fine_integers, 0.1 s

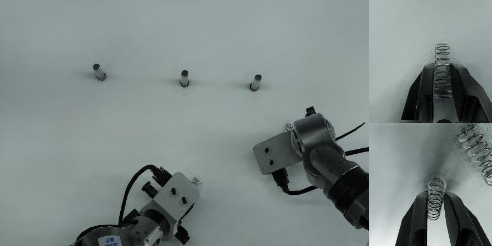R 274 -222 16, 5 -21 -98, 93 36 -3, 15. L 191 -14 10, 55 -44 -71, -63 -77 0, 15. Camera 111 -13 969, 20 1 -98, 5 -100 0
27387,-22219,1560,16773,24592,-2209,1503,19120,-1434,1048,25366,-9048,10429,1526

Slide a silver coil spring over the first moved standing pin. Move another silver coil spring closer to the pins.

29136,-21095,4140,19226,23848,-1098,816,19120,-1434,1048,25366,-9048,10429,887
